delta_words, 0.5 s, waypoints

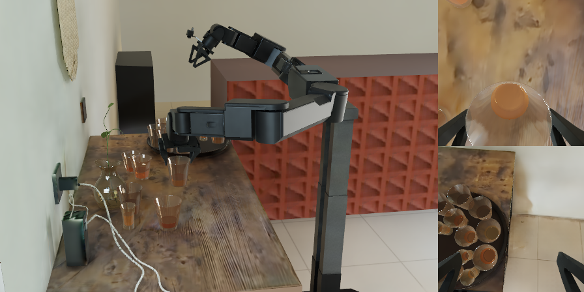R -111 428 2229, -62 77 -15, -23 0 97, 98. L -129 605 1525, -9 93 35, 97 0 26, 77. Camera 737, 0 34 94, 100 0 0

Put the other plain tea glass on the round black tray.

R right 0 open 1 L right 17 up 38 away 164 cw 9 close 7
